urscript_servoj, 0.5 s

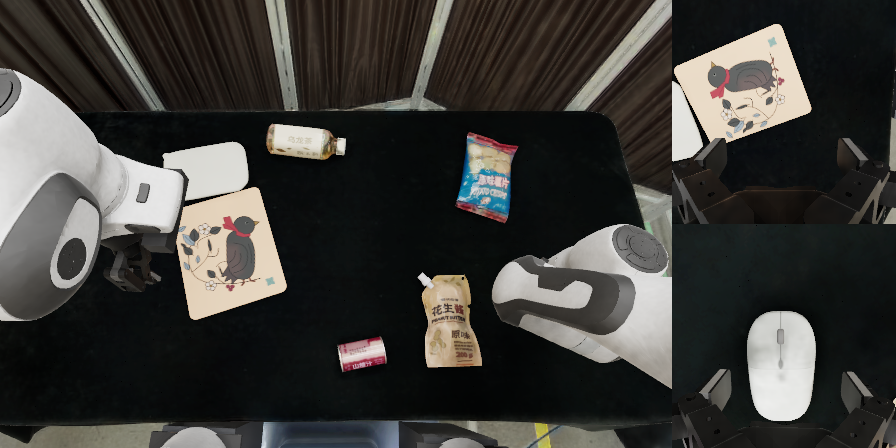R joints -14 2 -8 -163 1 165 58, 332 -388 48, 0 0 -100, -81 59 0, 85. L joints 0 -41 -1 -153 0 112 45, 332 249 312, 2 2 -100, -100 2 -2, 85. Camera 159 -11 857, 37 1 -93, 4 -100 0
servoj([-0.2422, 0.0309, -0.1468, -2.8488, 0.0256, 2.8734, 1.0076]) # right
rq_move(0) # right
servoj([0.0053, -0.7240, -0.0191, -2.6693, 0.0071, 1.9598, 0.7924]) # left
rq_move(0) # left

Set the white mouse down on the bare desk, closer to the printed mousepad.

servoj([-0.2563, 0.1606, -0.1091, -2.8212, 0.1227, 2.9771, 0.9345]) # right
